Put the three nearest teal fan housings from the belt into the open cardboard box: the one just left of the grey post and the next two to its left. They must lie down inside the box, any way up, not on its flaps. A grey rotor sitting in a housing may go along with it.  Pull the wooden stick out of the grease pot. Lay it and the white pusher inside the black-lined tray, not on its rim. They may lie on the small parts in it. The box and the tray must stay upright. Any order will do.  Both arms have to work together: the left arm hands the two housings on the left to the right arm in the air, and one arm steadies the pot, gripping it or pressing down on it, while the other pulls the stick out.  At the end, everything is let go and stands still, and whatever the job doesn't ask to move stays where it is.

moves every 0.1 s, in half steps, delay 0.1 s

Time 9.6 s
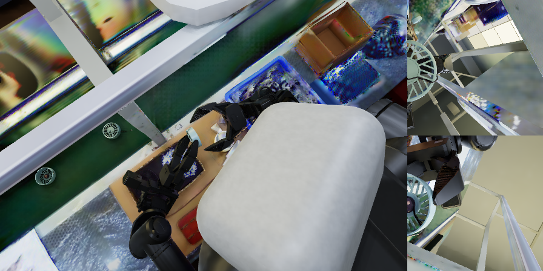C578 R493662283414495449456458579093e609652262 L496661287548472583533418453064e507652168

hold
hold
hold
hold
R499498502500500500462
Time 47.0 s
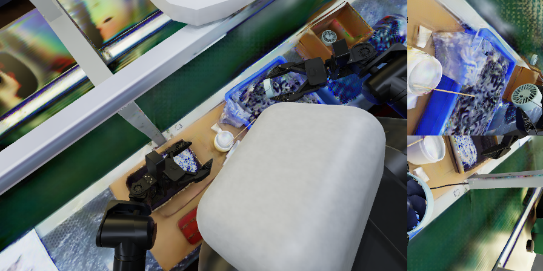C578 R556666328414549489487499599065e650613261 L506682280568544559573471438093e460641159

R614502581490528460490e513468512 L538514516500520550500
R612500584492528461490 L536512512499518542500
R612500584492528461490 L536508509499516532500
R613502582490528460490 L524506508499512522500
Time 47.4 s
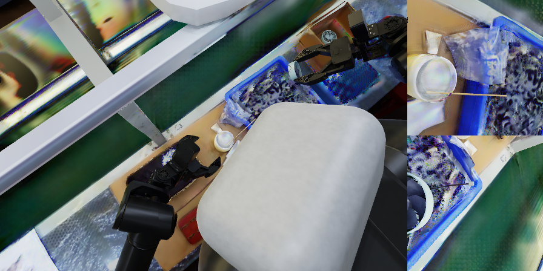C578 R580668344430572501509508599065e653605265 L511687283555566550571494430093e454643172

R613502582490528460490 L516502505500508513500
R612502584490528460490 L506500502501504506500
R612504584490528460490 L504500501
R608504586489528462490e485472586
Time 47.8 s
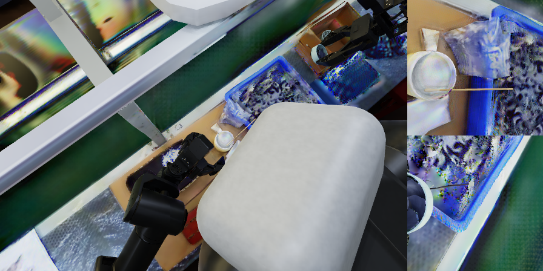C578 R603669361454589506532510594065e654597278 L513687284552571548568500427093e452644179

R608506586487528460490e475472594
R601508588489528462490
R597510588490528463490
R586510572491524468490
